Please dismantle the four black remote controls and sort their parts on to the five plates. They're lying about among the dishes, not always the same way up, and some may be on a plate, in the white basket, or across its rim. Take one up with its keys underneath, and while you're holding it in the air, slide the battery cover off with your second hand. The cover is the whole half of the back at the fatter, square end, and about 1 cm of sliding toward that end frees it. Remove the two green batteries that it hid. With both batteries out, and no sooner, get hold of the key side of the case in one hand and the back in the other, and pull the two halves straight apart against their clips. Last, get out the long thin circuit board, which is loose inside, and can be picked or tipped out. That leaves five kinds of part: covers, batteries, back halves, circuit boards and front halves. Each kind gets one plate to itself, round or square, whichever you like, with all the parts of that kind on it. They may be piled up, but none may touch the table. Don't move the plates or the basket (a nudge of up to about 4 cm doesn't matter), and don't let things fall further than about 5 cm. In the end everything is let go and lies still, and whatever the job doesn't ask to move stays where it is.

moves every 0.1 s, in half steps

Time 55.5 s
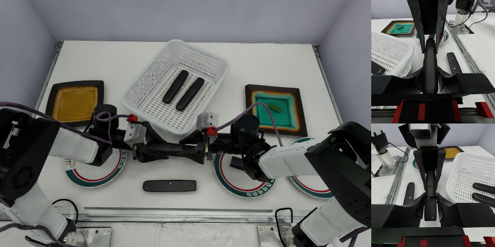C562 R498653310401513510511501599031 L490662310599511490490500401035

R496444505519496508490 L497508508498494503490
R498468503512496504490 L499504504
R500484503507498501490
R502488504506498499490
R503482505506500499490
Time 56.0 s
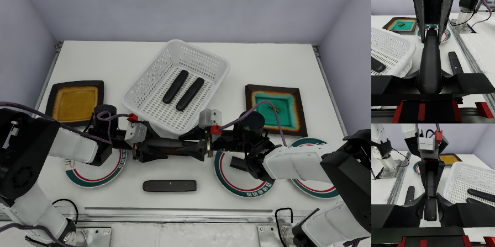C562 R498647310401509510510497599031 L490663311599513492492499400035

R504478508508500499490
R502482507507500501490
R501490508507500501490
R501496508
R501498508
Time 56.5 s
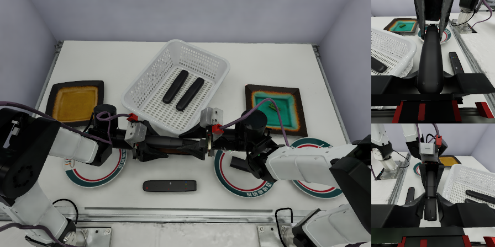C562 R498645310401509511510495599031 L490663311599512492492500400035

R501498508
R499498507
R501498506
hold
hold
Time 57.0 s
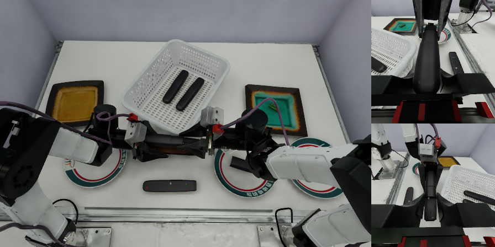C562 R499644311401508511511493599031 L490663311599512492492500400035

hold
hold
hold
R524496496490498497490
R549490493482496496490
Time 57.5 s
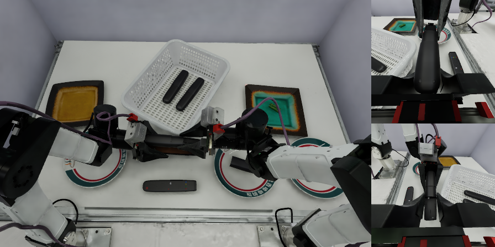C562 R500645311401509510510494599031 L490663311599512492492500400035

R574482490484498495490
R586474484488502499490
R582486473490502497490
R585512463488510496490 L482490494492492501490
R588532460485518493490 L466482491482486501490
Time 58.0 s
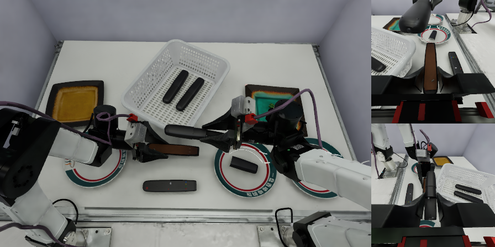C562 R516637312402508517517495598031 L489664310599513493493497400035

R584536462484522495490 L456474488477480500490
R584532467487528494490 L452460496478478498490
R585532470487530494490 L454460494476478499490
R582538470484530495490 L455464495476478499490
R584544472481532495490 L453470491471478498490
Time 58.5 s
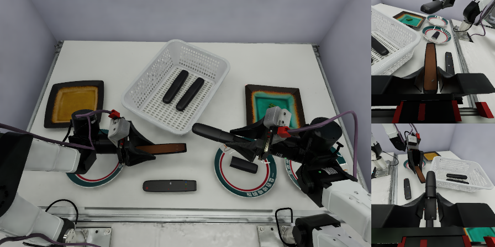C562 R533636309408509538537494593031 L479659309599512506508482402035

R584550472480532497490 L453476486468478498490
R579554471477530497490 L456478485468480498490
R579556468478528498490 L454480484468480498490
R577558467477528500490 L452482483468480498490
R573560466476526501490 L455488480468480498490
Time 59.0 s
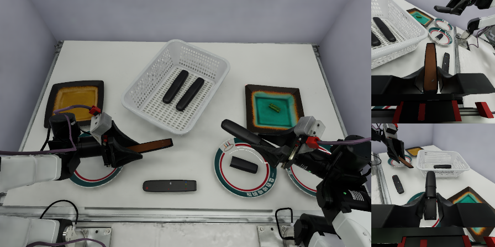C562 R552637308421511560559493580031 L469655308597514520524466409035

R571560465475526503490 L455490477466480498490
R570560463476524504490 L455492473464480497490
R554554467479518507490 L463494476468484498490
R553546468484518508490 L459494478471484498490
R552534470489516507490 L455494480471482498490
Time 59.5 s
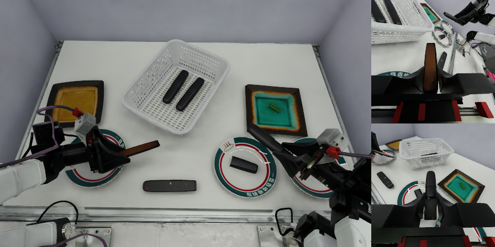C562 R568644305436517575576497565031 L460656305593518531536447423035

R562528473492520504490 L443490485470478499490
R569528473493524505490 L437486486470476499490
R533522475498510506490 L460486486480486500490
R528520474501510506490 L466494481479488501490
R531516476503514502490 L465502480476488501490
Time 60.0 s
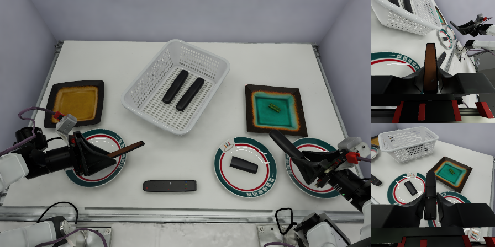C562 R583649302451522584586500551031 L451655302589523541545434439035

R549510480505522504490 L457502487475484503490
R558512482505526504490 L447504489475480503490
R559514483503526505490 L451504484472482503490
R560512486505526504490 L452506483472482503490
R566514488505528504490 L451508484472484503490
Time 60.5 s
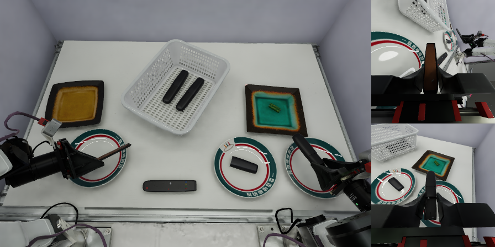C562 R598653298469523592595498532031 L441657301582530549552425459035

R567518489503530502490 L451510482472484503490
R570520492503530502490 L452510483472484503490
R545514495502520504490 L454512484467482500490
R514512498501510511490 L458514485462482493490
R490512500501504518490 L470512489458482485490
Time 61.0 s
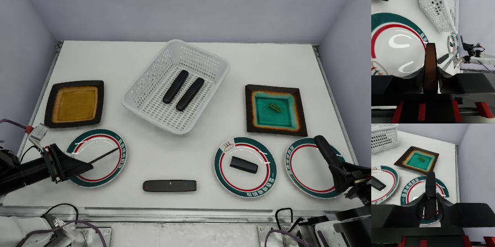C562 R611654297484523596598490519031 L432661298575537554554418481035

R481512498500502520490 L481508492456482475490
R478512498500502520490 L491502495457482471490
R478512498500502520490 L494498498456482468490
R478510498501502518490 L493498499456480468490
R483508499502500514490 L493496502456480468490
